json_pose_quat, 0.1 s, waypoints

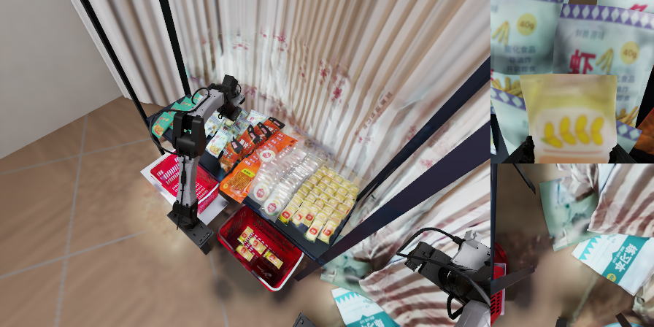R 275 -354 306, 45 1 -89, -1 -100 -1, 94. L 484 496 157, 42 17 -89, 16 -98 -11, 32. Camera -85 -67 867, 45 38 -81, 65 -76 0
{"right": {"position": [0.275, -0.354, 0.306], "rotation": [0.005, -0.973, 0.009, -0.232], "gripper": 0.094}, "left": {"position": [0.484, 0.496, 0.157], "rotation": [0.070, -0.970, -0.067, -0.224], "gripper": 0.032}}

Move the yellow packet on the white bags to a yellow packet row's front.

{"left": {"position": [0.467, 0.434, 0.196], "rotation": [0.052, -0.954, -0.072, -0.285], "gripper": 0.030}}
